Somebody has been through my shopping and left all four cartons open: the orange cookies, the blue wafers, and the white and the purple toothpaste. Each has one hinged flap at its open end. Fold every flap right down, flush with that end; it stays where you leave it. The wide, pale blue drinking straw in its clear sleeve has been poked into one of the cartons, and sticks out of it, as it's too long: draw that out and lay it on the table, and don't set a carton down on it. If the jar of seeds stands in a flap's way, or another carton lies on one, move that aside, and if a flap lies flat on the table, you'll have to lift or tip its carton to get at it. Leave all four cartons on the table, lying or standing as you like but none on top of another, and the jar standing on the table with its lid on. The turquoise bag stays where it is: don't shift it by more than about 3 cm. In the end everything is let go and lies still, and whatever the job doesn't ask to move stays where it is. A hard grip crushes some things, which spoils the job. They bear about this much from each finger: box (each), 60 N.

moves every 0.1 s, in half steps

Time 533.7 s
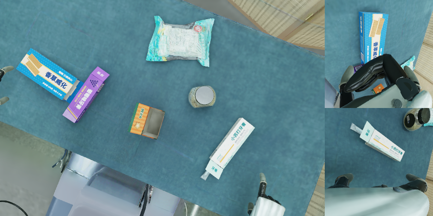C588 R572724194496588547517454587104e553650117 L381721278551581529541448575102e336650212

R488478501498490487460
R478456504497482476460
R462456507497478471466
R451470508497476471485
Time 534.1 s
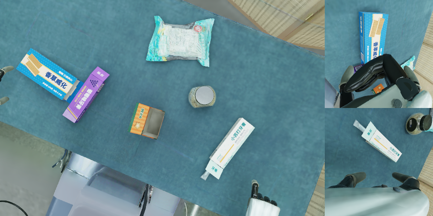C588 R566717195506589545498455590050e553646117 L381721278551581529541448575102e336650212

R442490508496476473493
R442504508496478473500
R442522508495478475500
R443532509495476475500
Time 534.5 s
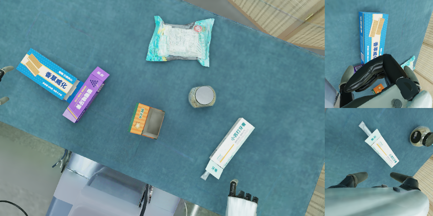C588 R555719196518588543475462589046e553648117 L381721278551581529541448575102e336650212

R451542508496476473500
R456546506496476473500
R461550506496476473500
R465552506496478473500
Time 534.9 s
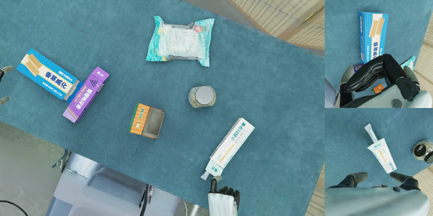C588 R548727197527585544456470585046e553655119 L381721278551581529541448575102e336650212

R469556504496478473500
R471558503494476472500
R476560503494476472500
R478558504496476473500
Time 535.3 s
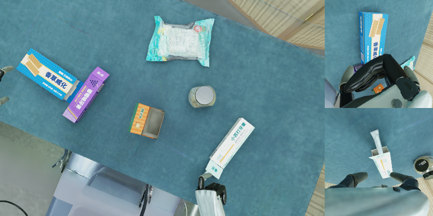C588 R543740197539579547436486576046e552664122 L381721278551581529541448575102e336650212

R485536503497486485500
R487532502498488487500
R492536503498486483500
R488538501496486482500
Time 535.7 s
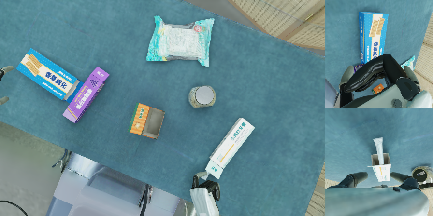C588 R541747198543575549428496570046e551669125 L381721278551581529541448575102e336650212

R492520503498492490500
R495518502499492493500
R497518501498492490500
R495518502497492492500
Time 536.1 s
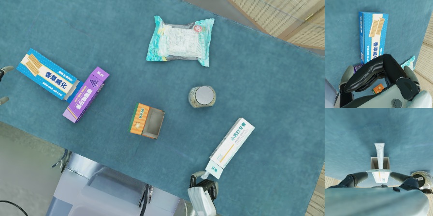C588 R540751198546573551425501566046e551671126 L381721278551581529541448575102e336650212

R496518500498494495500
R496516500499494493500
R495514502499494493500
R496516503499494493500
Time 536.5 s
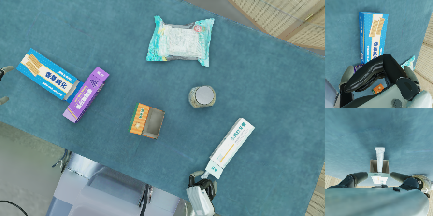C588 R540754198547571552423505563046e550673127 L381721278551581529541448575102e336650212

R497512501498496495500
R496506500
hold
hold
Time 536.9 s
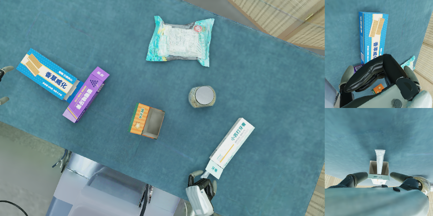C588 R540755198548571552422507562046e550674128 L381721278551581529541448575102e336650212

hold
R500506500
R500512500
R500514500
R498514499
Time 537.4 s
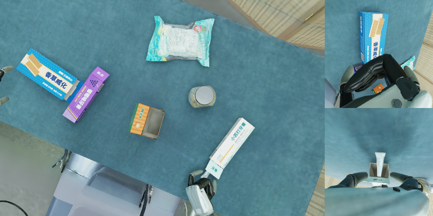C588 R540757198548571552422507562046e549676128 L381721278551581529541448575102e336650212

R498514499
R498512499
R499512497
R499514497
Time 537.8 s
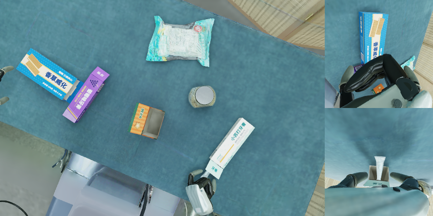C588 R540760198548570552422507562046e547679129 L381721278551581529541448575102e336650212

R499514497
R499514497
R499514497
R498514499
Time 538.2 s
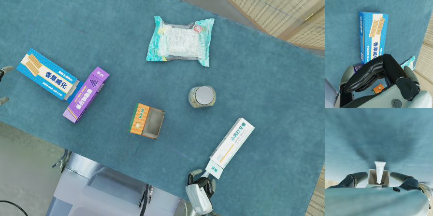C588 R540763198548570552422507562046e546682129 L381721278551581529541448575102e336650212

R501514498
R501514498
R499512497
R498512499
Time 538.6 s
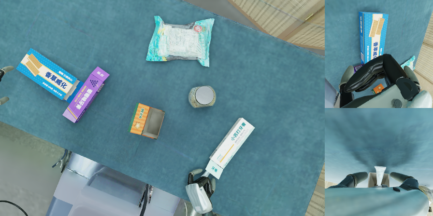C588 R540765198548570552422507562046e544684129 L381721278551581529541448575102e336650212

R499514497
R498510499
R496510498
R498512499
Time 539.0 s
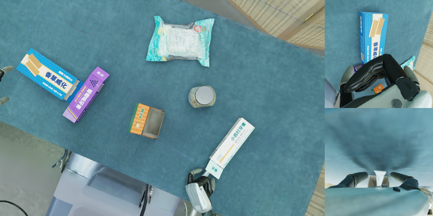C588 R540767197548570552422507562046e541687130 L381721278551581529541448575102e336650212

R498510499
R498508499
R499512497
R500500500
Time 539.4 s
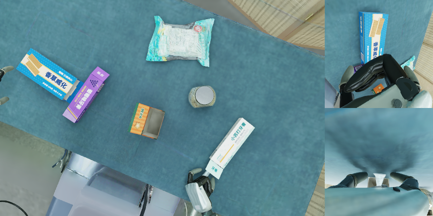C588 R540768198548570553422507562046e539690130 L381721278551581529541448575102e336650212

hold
hold
hold
hold
Re496506500
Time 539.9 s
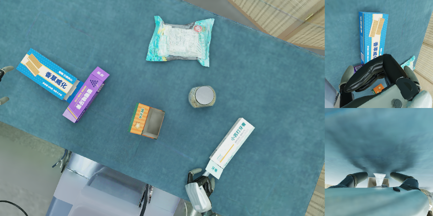C588 R540768198548571552422507562046e540689130 L381721278551581529541448575102e336650212

R500500500502500501460
R500500500502500501460
R500498500502500501482
R500498500500500500482
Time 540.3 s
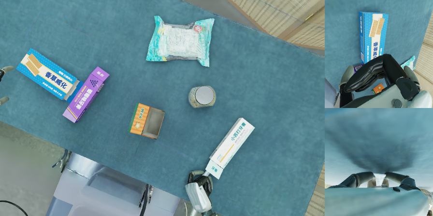C588 R540768198548570553422507562023e540689130 L381721278551581529541448575102e336650212

R500498500500500500482
hold
hold
hold
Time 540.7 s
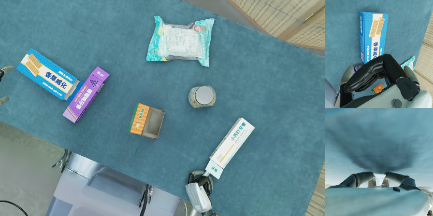C588 R540768198548570553422507562023e540689129 L381721278551581529541448575102e336650212

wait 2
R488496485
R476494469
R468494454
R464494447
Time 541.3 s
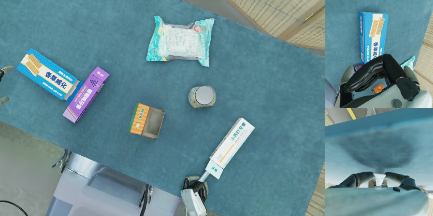C588 R535766192548570554422506562013e541687126 L381721278551581529541448575102e336650212

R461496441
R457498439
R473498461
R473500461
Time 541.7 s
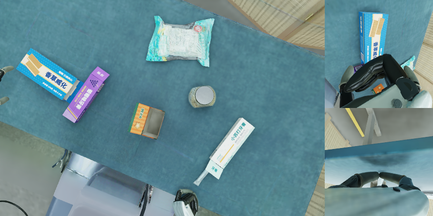C588 R528766183547570553422506562000e540686120 L381721278551581529541448575102e336650212

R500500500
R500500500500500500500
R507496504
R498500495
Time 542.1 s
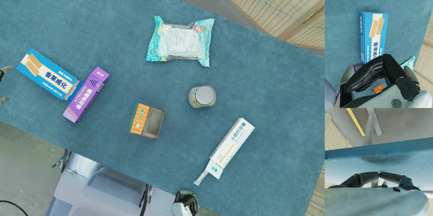C588 R528765182548570553422506562000e540686119 L381721278551581529541448575102e336650212

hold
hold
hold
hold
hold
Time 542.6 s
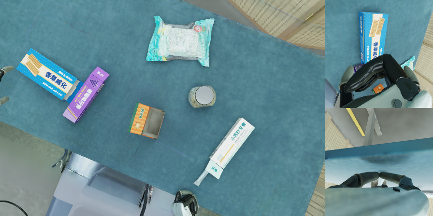C588 R528765182548570553422507562000e541684119 L381721278551581529541448575102e336650212

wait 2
R510472512497502505540
R517442524494502511540
R533438540494502511530
R539450550494502511511
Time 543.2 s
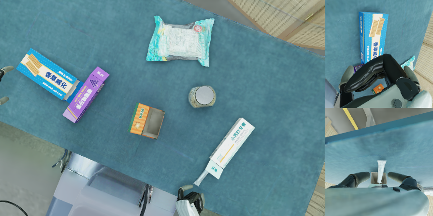C588 R531756187543575550422503563037e547675121 L381721278551581529541448575102e336650212

R531480541496502507506
R519504528498502504500
R510518516496500503500
R508512515498500504500
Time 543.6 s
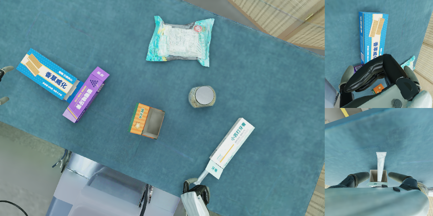C588 R535756192540578547423501564039e550673125 L381721278551581529541448575102e336650212

R509510514
R507508513501502503500
R504508514
R506508514501500503500
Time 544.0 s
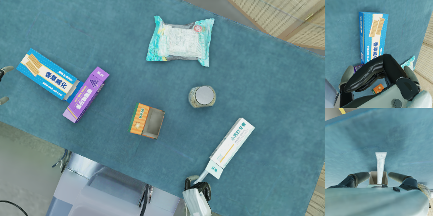C588 R536758193540579546423501564039e549675127 L381721278551581529541448575102e336650212

R505504512
R503500506
hold
hold
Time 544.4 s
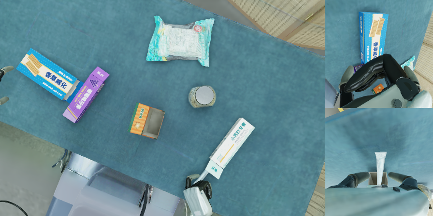C588 R536759195539579547423500564039e549676128 L381721278551581529541448575102e336650212

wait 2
R499504502
R499510502
R499508502
R499510502
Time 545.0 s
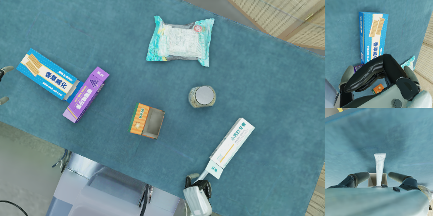C588 R536761195539579547423500564039e548677128 L381721278551581529541448575102e336650212

R501512503
R499508502
R499508502
R500512500
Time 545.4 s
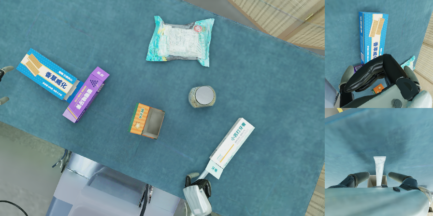C588 R536763195539579547423500564039e547680128 L381721278551581529541448575102e336650212

R500510500
R498510499
R498512499
R498514499
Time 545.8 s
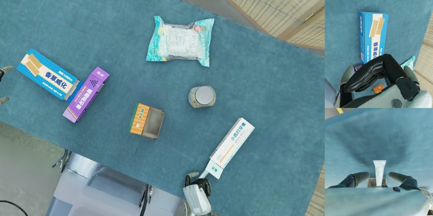C588 R537765195539579547423500564039e545682129 L381721278551581529541448575102e336650212

R498510499
R498510499
R499512497
R499510497
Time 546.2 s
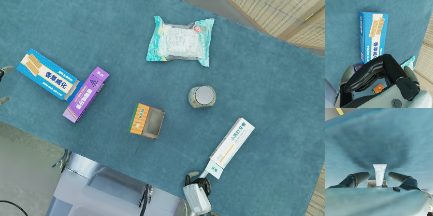C588 R537767196539579547423500564039e544685129 L381721278551581529541448575102e336650212

R496510498
R496514498
R496510498
R497510496
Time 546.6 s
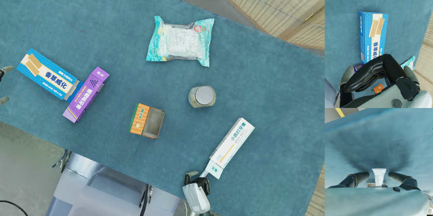C588 R536769196539579547423500564039e542687129 L381721278551581529541448575102e336650212

R499512497
R500500500
R500500500500500500500
hold
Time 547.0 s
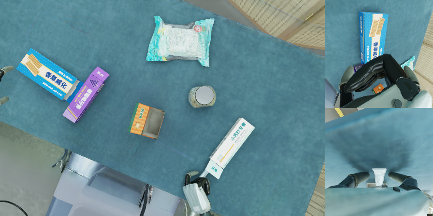C588 R537769196539579548423499564039e541687129 L381721278551581529541448575102e336650212

hold
hold
R498498499
R498498499500500500460
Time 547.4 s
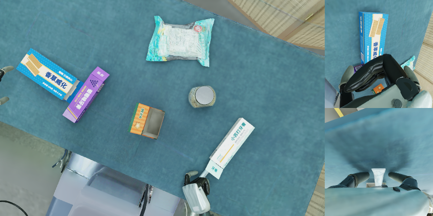C588 R536768196539579548423499564031e541687129 L381721278551581529541448575102e336650212

R503500499500500500460
R503500499500500500481
R500500500500500500481
R500500500500500500481
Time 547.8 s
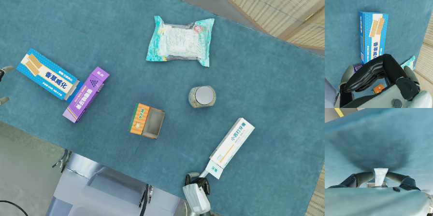C588 R536769196539579548423499564023e541687129 L381721278551581529541448575102e336650212

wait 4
R488494485
R477488470496502498490
R465488455
R463490446
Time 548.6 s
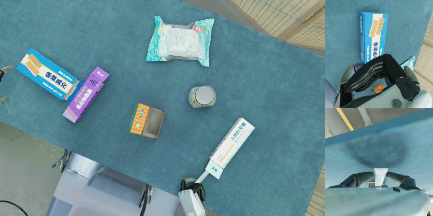C588 R532766191540579547424500564023e543684126 L381721278551581529541448575102e336650212

R458496442
R455498443
R453498444
R453500444
